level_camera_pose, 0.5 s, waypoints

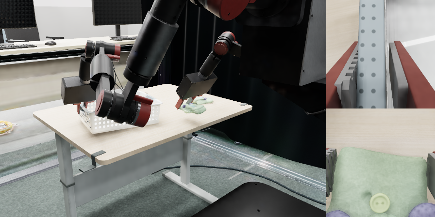R 82 357 1132, -39 81 43, 75 1 66, 53. L -299 344 1027, -28 81 51, 87 -1 49, 15. Camera 420, 0 32 95, 100 0 0
R520589533461581543575501566053 L425586507472581551587499549015

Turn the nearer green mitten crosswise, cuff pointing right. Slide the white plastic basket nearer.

R538589543497582557600501504012 L440586502472581551587500549000
